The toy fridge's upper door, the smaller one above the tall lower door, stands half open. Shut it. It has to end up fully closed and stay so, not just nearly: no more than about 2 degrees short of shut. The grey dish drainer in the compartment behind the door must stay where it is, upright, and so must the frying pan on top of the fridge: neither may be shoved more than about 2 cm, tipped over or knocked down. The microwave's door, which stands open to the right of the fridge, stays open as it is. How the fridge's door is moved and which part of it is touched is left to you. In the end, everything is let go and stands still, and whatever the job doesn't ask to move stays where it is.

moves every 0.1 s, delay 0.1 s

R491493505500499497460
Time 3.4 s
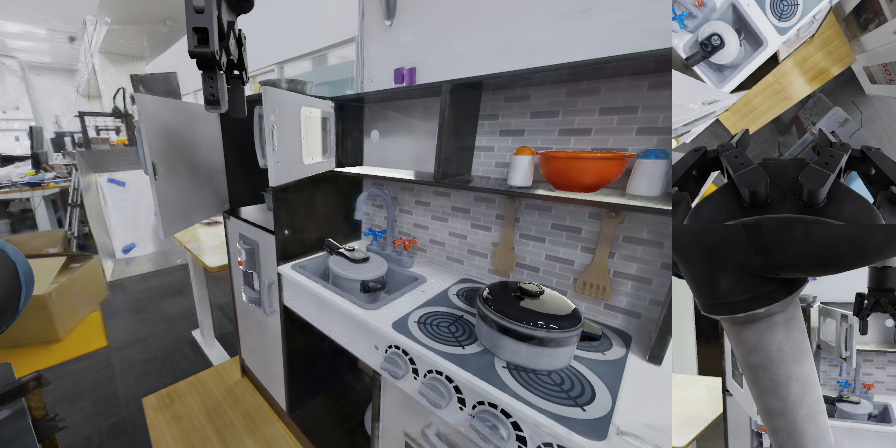C516 R470494345499600500507500400085

R481486511501498493460
R468475521502497488460
R461470528502496486460
R458466533502496484460
R459466535502496484460
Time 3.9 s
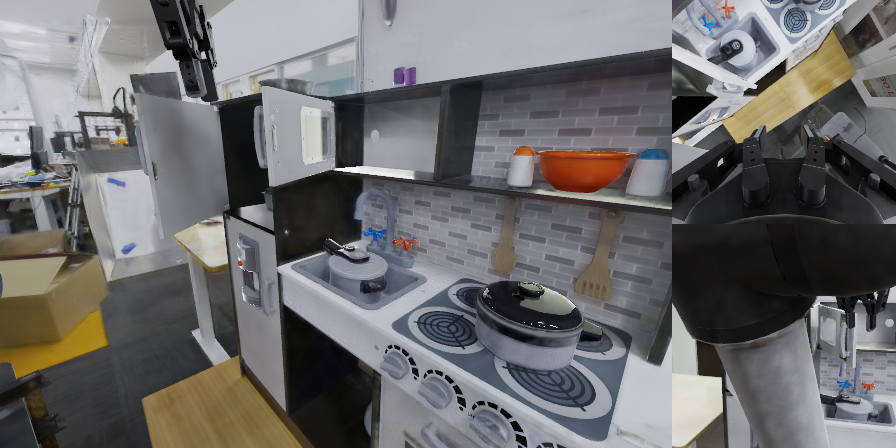C516 R458485353514599503511501401040

R461465536503496484465
R462465537502496484481
R463466538502496484494
R464466540502496484500
R464466541503495484500
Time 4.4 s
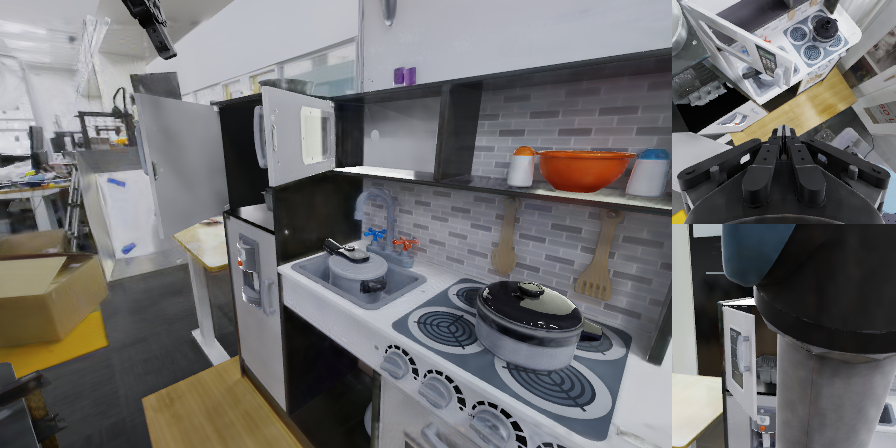C516 R441468370539592508518501402001

R465466541502496484500
R471472534502496487499
R477478527501497490499
R488489514501498495499
R494496506
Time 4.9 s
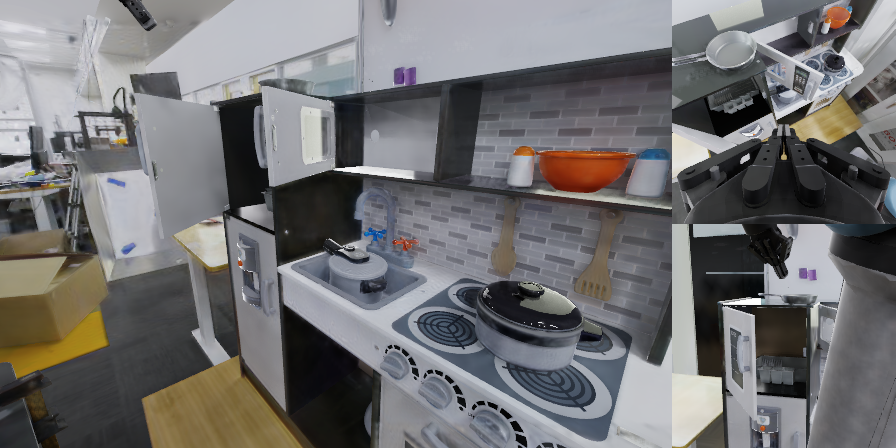C516 R427455385556582514524500403001

hold
hold
hold
R496503504
R492505508500500499499
R490506510
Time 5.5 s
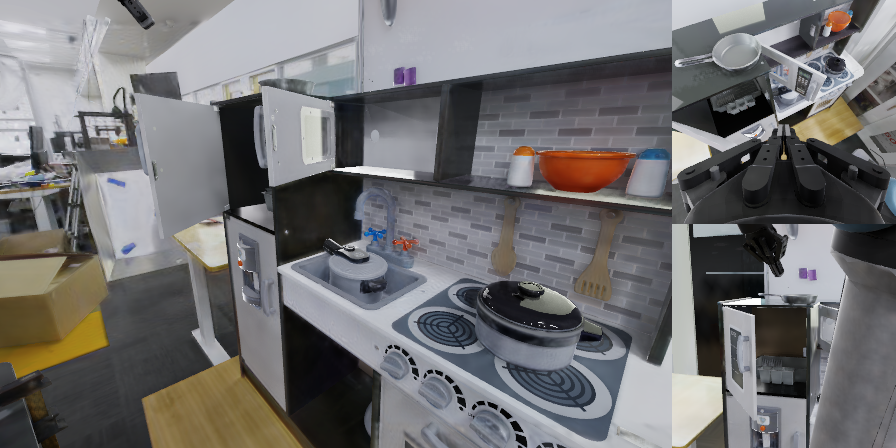C516 R426455387557581515525500403001

R490506510
R490507511500500499499
R490506511
R491506511500500498499
R491506511
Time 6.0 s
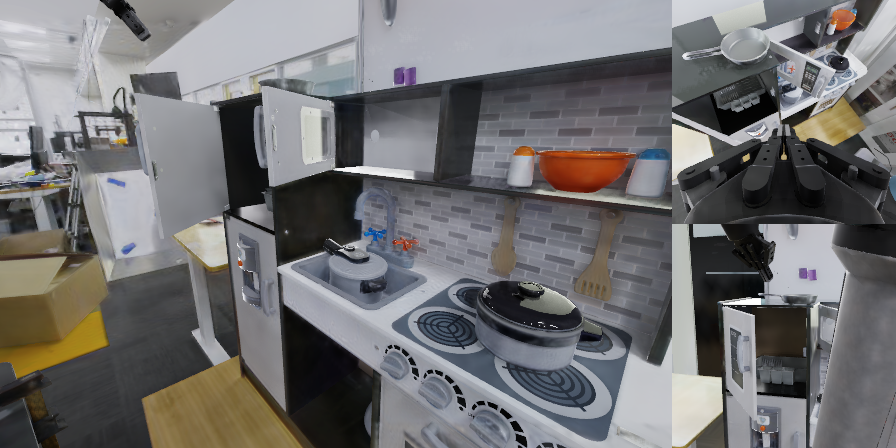C516 R421458391558580515524500403001

R491506511
R490506511500500499499
R490507511
R491507511
R491507511501500499499
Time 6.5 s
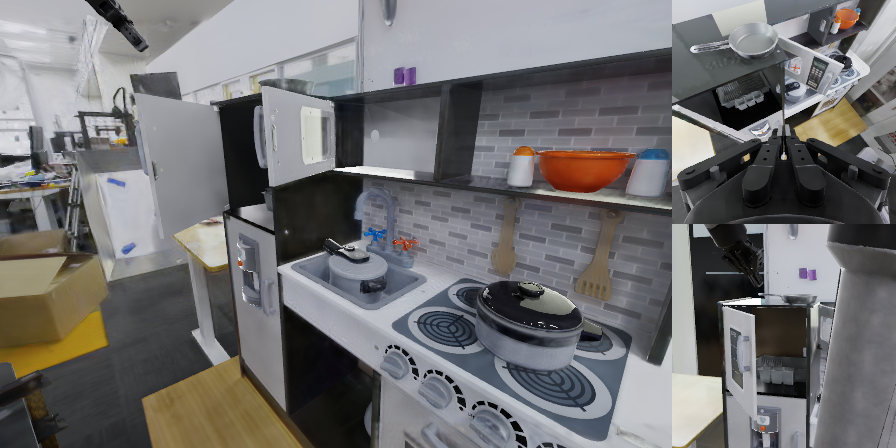C516 R417461396560579515524499403001

R491507511
R491507511501499498499
R491508510
R491508511
R492509510
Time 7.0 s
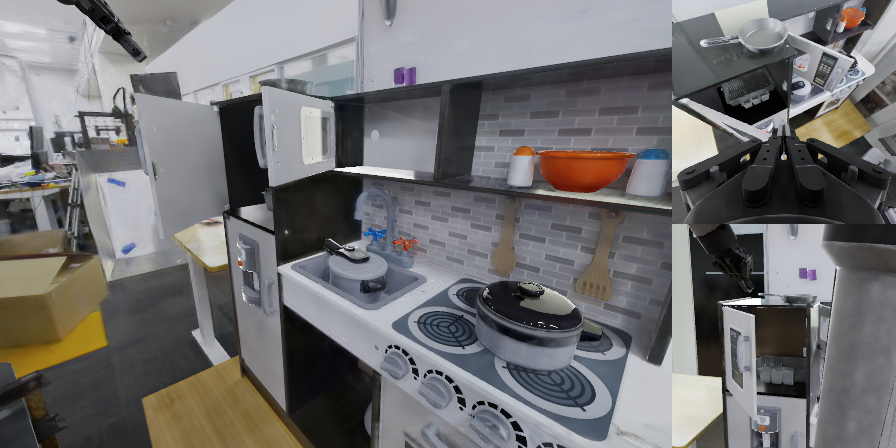C516 R413464401561578516525500403001

R492509511500500499499
R492510510
R492510510500500498499
R493510510
R493511510
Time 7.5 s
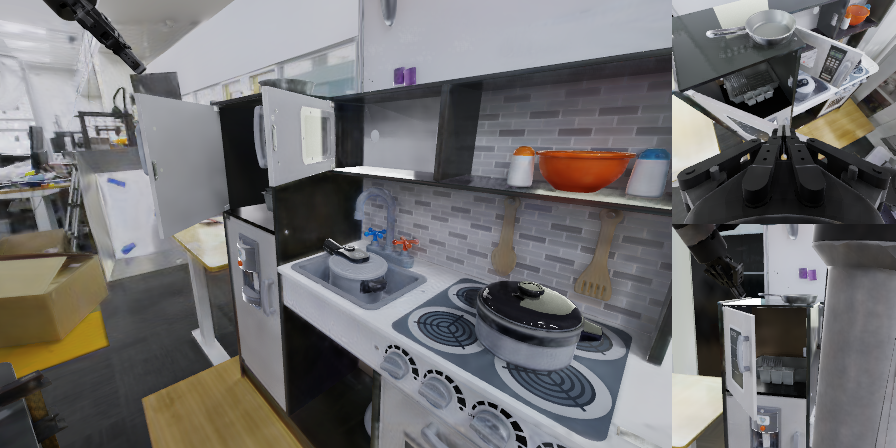C516 R409468405562577516525500403001

R494512509500500499499
R494513509
R495514509500500498499
R495514509
R496514508
